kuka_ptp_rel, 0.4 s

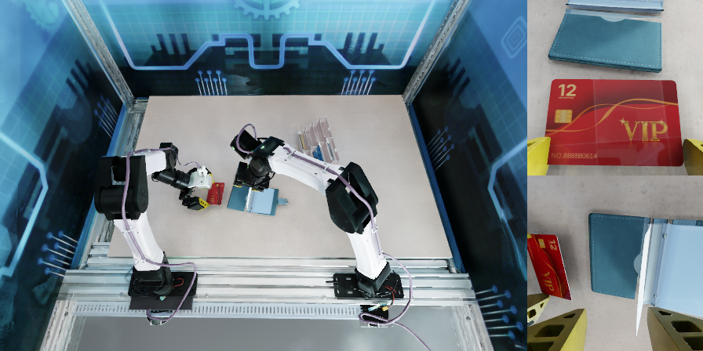R joints 48 120 99 -52 -9 57, 293 63 93, 7 32 -95, -11 -94 -32, 40. L joints 2 111 60 -45 45 98, 300 199 27, -5 -70 -71, -100 8 -1, 84. Camera -159 -6 953, 50 1 -87, 1 -100 -1

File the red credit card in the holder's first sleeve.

R: PTP_REL {A1 0.24, A2 1.19, A3 -0.04, A4 1.19, A5 0.47, A6 0.18}
R: GRIP(40.0)
L: GRIP(73.5)
